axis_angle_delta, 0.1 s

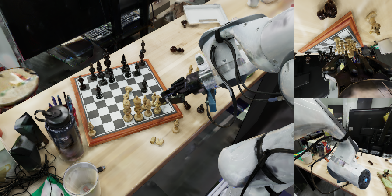R 405 -51 98, 58 55 -60, -57 80 19, 33. Camera -16 432 798, 49 -46 -74, -69 -73 0

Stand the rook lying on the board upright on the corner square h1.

position: 0.8 1.2 5.4; rotation: -0.10 0.94 0.31 3.3; gripper: 3.3
